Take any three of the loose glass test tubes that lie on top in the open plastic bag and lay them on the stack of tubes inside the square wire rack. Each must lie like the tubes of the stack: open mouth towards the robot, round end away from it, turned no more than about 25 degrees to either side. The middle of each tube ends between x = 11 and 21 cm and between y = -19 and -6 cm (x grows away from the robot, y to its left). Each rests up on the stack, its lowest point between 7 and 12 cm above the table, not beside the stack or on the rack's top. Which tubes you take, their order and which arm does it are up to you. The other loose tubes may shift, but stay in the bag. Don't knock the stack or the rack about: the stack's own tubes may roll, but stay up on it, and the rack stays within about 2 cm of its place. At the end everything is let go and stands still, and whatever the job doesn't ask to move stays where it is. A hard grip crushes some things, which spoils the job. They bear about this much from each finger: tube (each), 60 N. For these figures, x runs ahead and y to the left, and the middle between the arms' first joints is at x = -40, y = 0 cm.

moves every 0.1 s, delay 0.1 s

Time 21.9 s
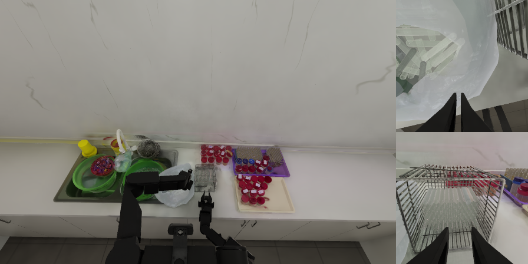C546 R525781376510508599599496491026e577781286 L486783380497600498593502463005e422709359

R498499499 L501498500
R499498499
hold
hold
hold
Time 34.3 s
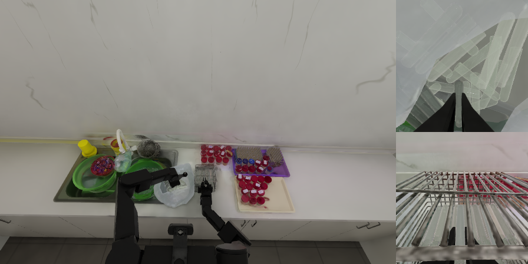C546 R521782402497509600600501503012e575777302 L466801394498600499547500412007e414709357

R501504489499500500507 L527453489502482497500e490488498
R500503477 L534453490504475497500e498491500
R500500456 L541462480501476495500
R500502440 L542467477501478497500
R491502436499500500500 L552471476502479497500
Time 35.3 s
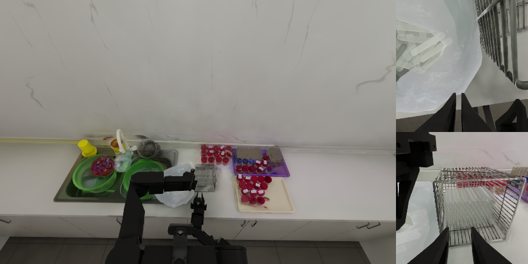C546 R510778371512508599599500488025e563786285 L494781378497600499596503473006e429709360

R453508461494508501500 L503492502
R453509461494508500500 L503492502e499490501
R469511483495505500500 L502492502e499490501
R486512505496502500500 L501491505
R502507509499502498500 L501492503
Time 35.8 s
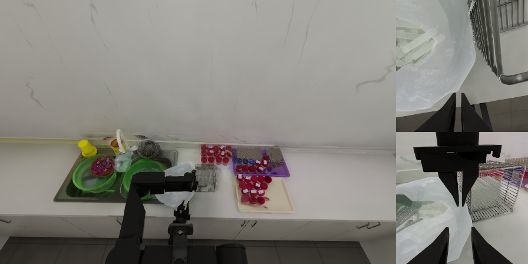C546 R490777358524514596597502475025e535791276 L495781377498600498596501474006e430709360

R503501506 L501496501
L501498500
hold
hold
hold
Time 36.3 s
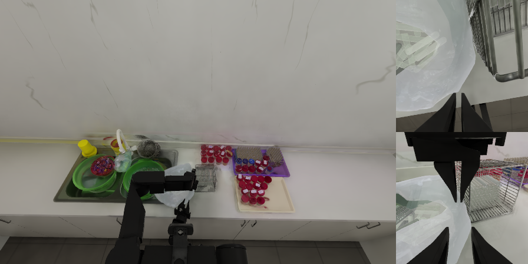C546 R491778360526514596596501474025e535791277 L495779377499600499596501474006e430708360

hold
hold
hold
L487502506500510500521
L474504513500520500521
L452506524502523502512
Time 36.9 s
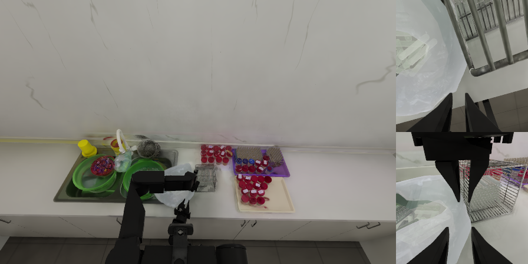C546 R491778360526514596596501474025e535791277 L497779377501600498591498460020e428707360

L443508529501524502500
L444509528500524502500
L445509531501524502500
L450516528502520503500
L455523527502515503500
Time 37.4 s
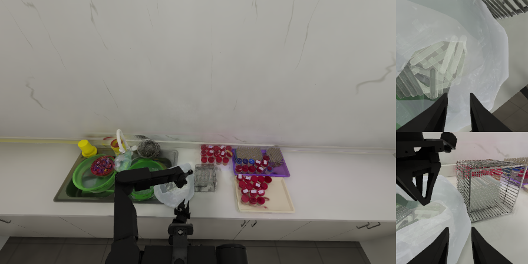C546 R491778360526514596596501474025e535791277 L477783387502600498556497417026e413701357

L470530516500506502500
L480533511500496502500
L487526502499497502500
L490516499499499502500
L493505502
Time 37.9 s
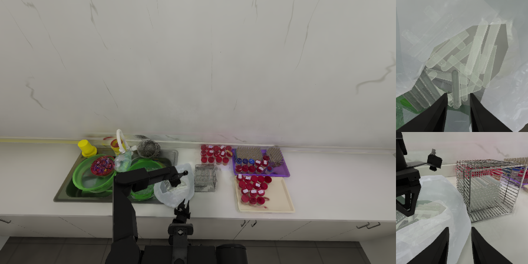C546 R491778360526514596596501474026e535791277 L468792392501600499548499412026e411704356

L494504503
L494504502
L494504502
L496503502
L497502502
L497502501
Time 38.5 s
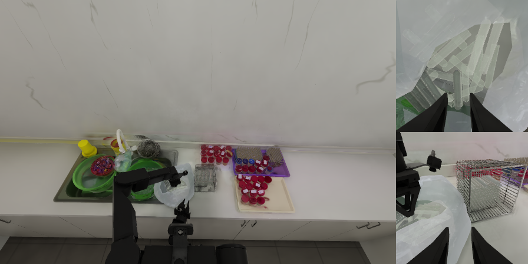C546 R491778360526514596596501474026e535791277 L468793393500600500548500412026e411705356

L498502500
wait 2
L498510499499499500493
L496520500499499500493
L496522499
L498518499
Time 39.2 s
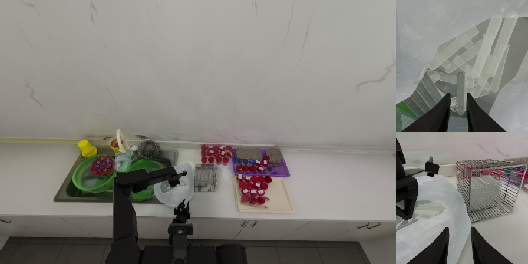C546 R491778360526514596596501474026e535791277 L465798393500600500549500413019e411707356

L502513500
L504512500
L506508498500501500495
L505508496499501501495
L505508494
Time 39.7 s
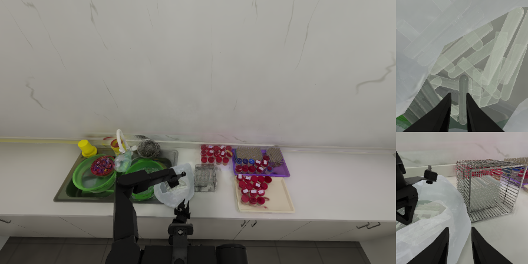C546 R491778360526514596596501474026e535791277 L464801394500600501550500413016e411709356

L504508494
L504508494
L503508494
L503508494499501500493
L503508493499501500493
L502508493
